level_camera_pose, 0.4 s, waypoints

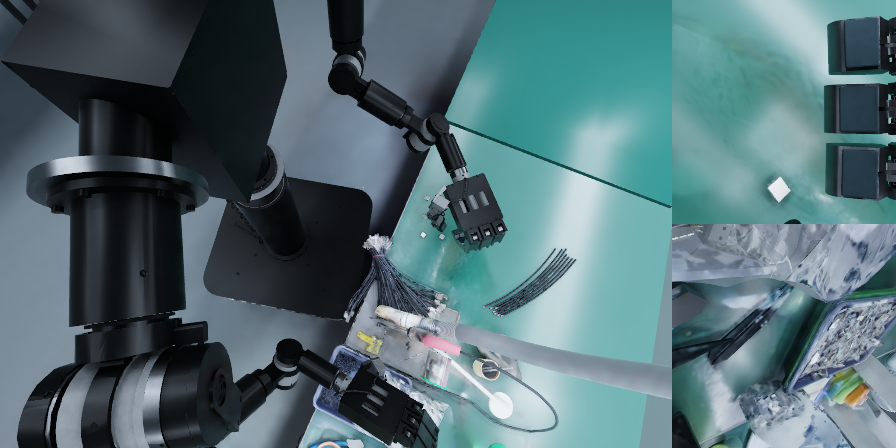R 126 852 -219, -7 78 -63, -37 57 74, 110, tips -111 -44 143, -155 -167 132, -131 -189 131, -105 -208 124. L 323 852 262, 2 99 12, 84 5 -54, 24, tips -112 69 128, -96 97 125, -74 117 126, -51 134 117. Base. Camera 920, 0 95 32, 100 0 0
R532713195493578437463557574110t500500500i500500500m500500500r500500500 L581713315502599512584505446024t500500500i500500500m500500500r500500500 B500500500

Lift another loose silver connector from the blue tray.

R532714197493578437463556574110t500499500 L581713315502599512584505446023
